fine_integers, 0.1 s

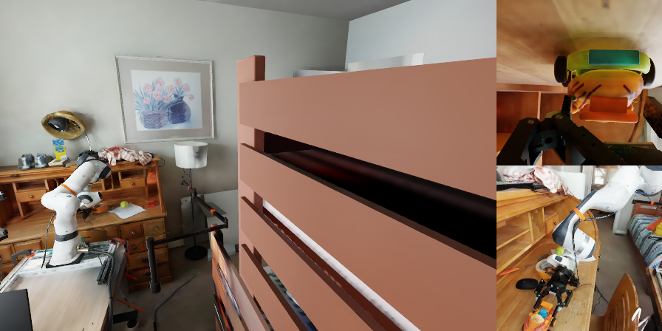R 542 240 53, 5 89 -44, -100 5 0, 74. Camera -1668 -699 1016, 92 -27 -28, -28 -96 0
54220,23953,5294,-14929,15707,9241,7382

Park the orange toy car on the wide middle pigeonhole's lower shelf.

54448,24148,5263,-15080,15877,9110,8363
